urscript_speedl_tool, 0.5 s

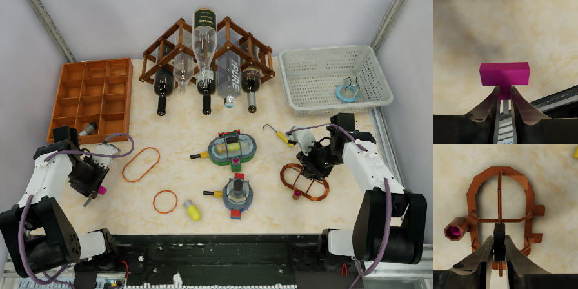R 239 891 393, -45 86 22, 55 7 83, 12. L -408 898 339, 8 99 13, 85 0 -53, 12. Camera 957, -3 87 48, 100 4 0

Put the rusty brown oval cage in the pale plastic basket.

speedl(in_tool([0.029, -0.006, -0.050, 0.01, 0.00, 0.00]), a=5) # right
rq_move(255) # right
speedl(in_tool([0.000, 0.000, 0.000, 0.00, 0.00, 0.00]), a=5) # left
rq_move(255) # left
